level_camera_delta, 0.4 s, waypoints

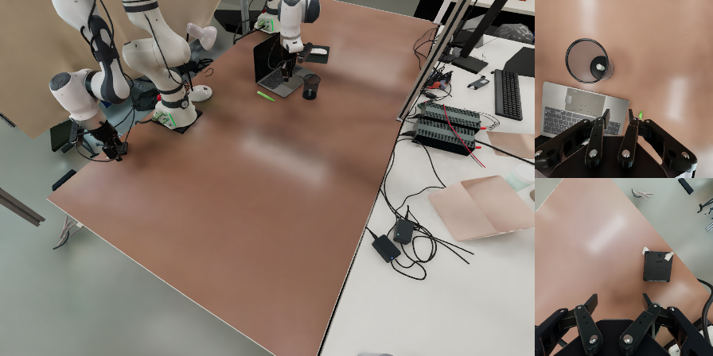R -639 797 680, 2 100 1, -31 0 95, 87. L 97 756 1141, 2 100 0, -46 1 -89, 40. Camera 878, -1 83 56, 100 2 0

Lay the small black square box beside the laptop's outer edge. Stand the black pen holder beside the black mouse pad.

R426538573499505502500 L600474543501462503499
